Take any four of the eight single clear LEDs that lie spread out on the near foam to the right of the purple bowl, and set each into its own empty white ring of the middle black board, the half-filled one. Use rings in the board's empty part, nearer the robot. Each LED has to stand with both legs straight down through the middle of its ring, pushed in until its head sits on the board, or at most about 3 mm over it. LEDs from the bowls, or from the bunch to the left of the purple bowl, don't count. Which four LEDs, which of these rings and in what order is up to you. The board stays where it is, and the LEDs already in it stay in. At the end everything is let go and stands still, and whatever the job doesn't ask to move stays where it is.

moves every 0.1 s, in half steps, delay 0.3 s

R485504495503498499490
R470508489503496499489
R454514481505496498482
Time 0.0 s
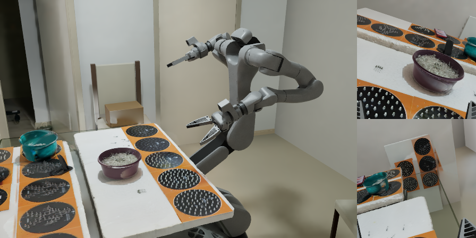C519 R489603783412535467476528593119e598634828 L516653638412537469457470585119e673612690

R447518477507496498489e483468547
R441524468508492496484e472462554
R438530459508490494490
R431534456510490495483
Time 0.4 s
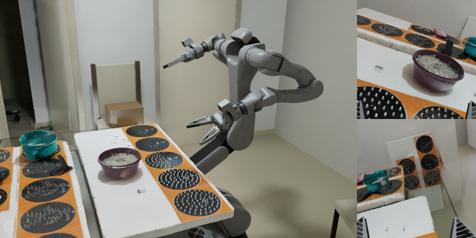C519 R481605781414537466475527593097e593632833 L516653638412537469457470585119e673612690

R431536450510490497489
R431540443511488498484
R429544438511488498490e411458540
R431548431511488498483e411452536
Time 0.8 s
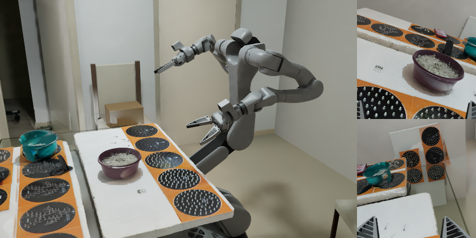C519 R468612773417542463470523593074e583626843 L516653638412537469457470585119e673612690

R441560421512486496489
R444564418512486496483
R445562416511488498490
R451566412513488500484
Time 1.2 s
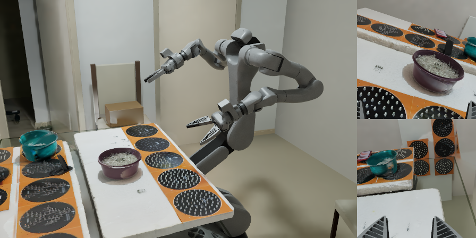C519 R455623760422547459463517591050e565619850 L516653638412537469457470585119e673612690

R457568408513488500490
R464568404510486501487
R468562399511486504493
R477530441508492503500
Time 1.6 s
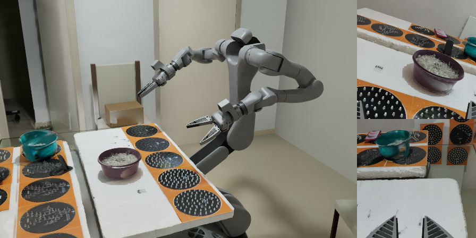C519 R446640742428554457456512589026e546610851 L516653638412537469457470585119e673612690

R466516418506490506500e430622424
R463530385507486509500e429668385
R472544352506482506500e430674358
R482544332504480506500e435646349
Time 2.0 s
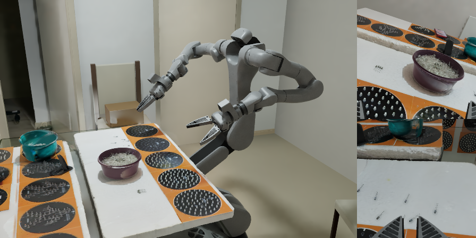C519 R445657732433560457451508587015e531604847 L516653638412537469457470585119e673612690

R486528355502484507500e454596373
R492530399501490504500
R498536434502494501500
R503534446503494499500
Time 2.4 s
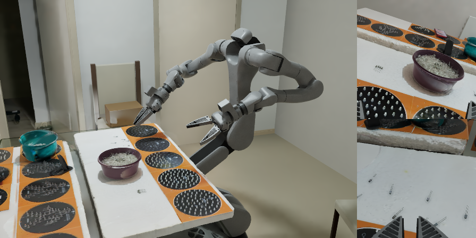C519 R443671712436562455444503583015e523629828 L516653638412537469457470585119e673612690

R499516468
R497500486e504512484
R497496497e505508493
R503502499
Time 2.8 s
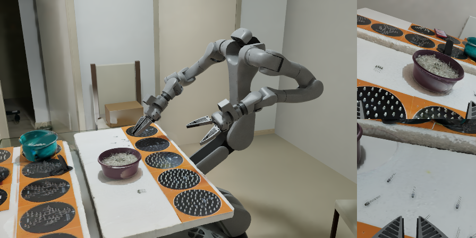C519 R443678699438563453440501580015e521636816 L516653638412537469457470585119e673612690

hold
hold
hold
hold
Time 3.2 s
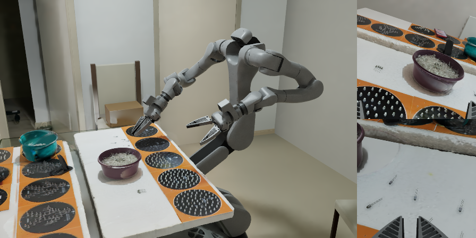C519 R442678698438563453440501580015e522638813 L516653638412537469457470585119e673612690

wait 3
R464522476488510517500
R427544455475520534500
R430568441469522538500
R427566442471522539500e584566403
R460540462482514521500e552540427
R500522481491504501500
R501498496
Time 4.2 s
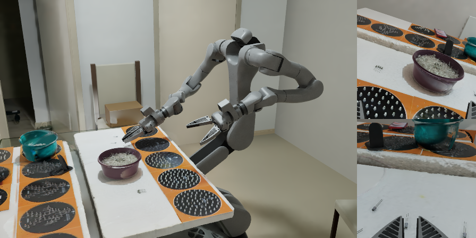C519 R426685691419537455450498587015e532646807 L516653638412537469457470585119e673612690

hold
hold
hold
hold
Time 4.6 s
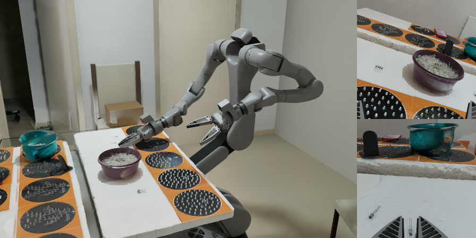C519 R424689687416530456454501589015e537651799 L516653638412537469457470585119e673612690

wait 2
R497506497
R492510493
R494510494
R496506492
R498506495
R498506495
R499504496
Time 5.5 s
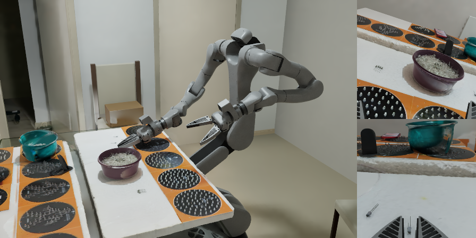C519 R423691687416531456454502589015e537651798 L516653638412537469457470585119e673612690

R501504496
R503504497
R503504497
R503504497
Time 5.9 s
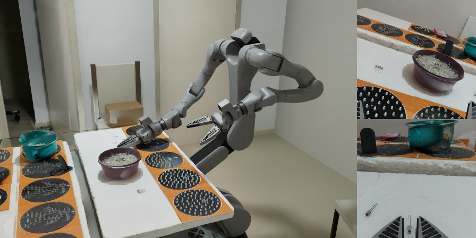C519 R423692687416530456454502589015e537651797 L516653638412537469457470585119e673612690

R501504496
R501504496
R503504497
R503504497
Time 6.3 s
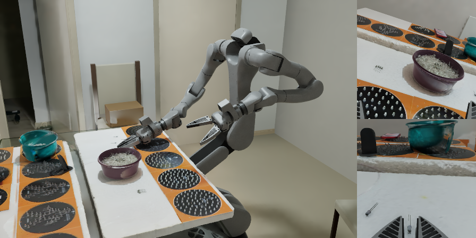C519 R423692687415530456454502589015e538651797 L516653638412537469457470585119e673612690

R503504499
R503504499502500501485
R503504497502500501485
R503504497
R503504499
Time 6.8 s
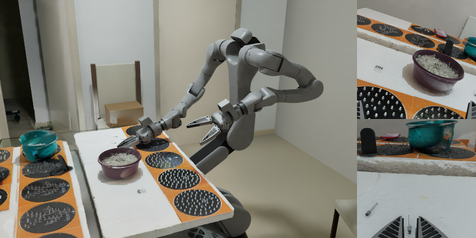C519 R422692687415530456454502589009e537651797 L516653638412537469457470585119e673612690

hold
R503494499
R503484499
R499476502
R494472504
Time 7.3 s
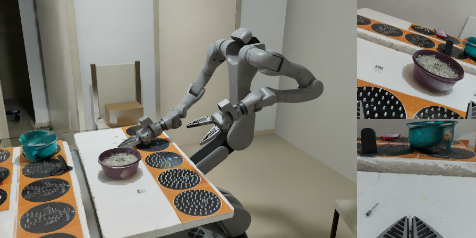C519 R423692686415530456454501589003e537651797 L516653638412537469457470585119e673612690

R492480506
R494490506
R494494506
R494496504
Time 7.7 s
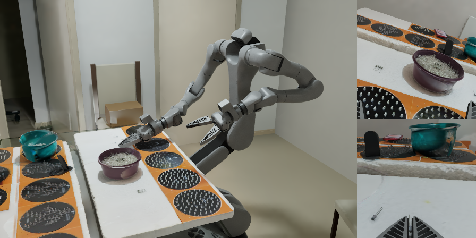C519 R424689686416530455453501588003e537651798 L516653638412537469457470585119e673612690

R494496504
R494496504
R495496502
hold
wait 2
